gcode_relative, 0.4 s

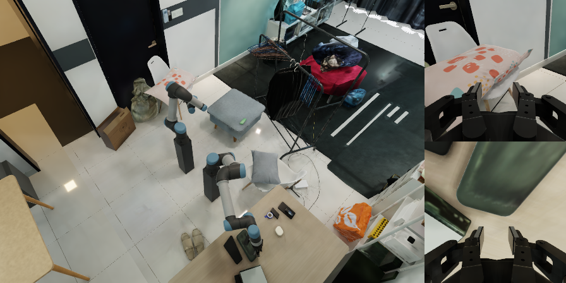R -289 -1091 834, 2 -36 -93, 95 31 -10, 34. L 389 633 700, 46 85 -25, 85 -50 -17, 43. Camera -817 -1176 2728, 39 45 -80, 75 -66 0

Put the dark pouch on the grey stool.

T1 G91 G1 X-14.7 Y-17.7 Z5.6 A-3.5 B-5.4 C-10.5 S33.7
T2 G91 G1 X0.0 Y0.0 Z0.0 A0.0 B0.0 C0.0 S42.7
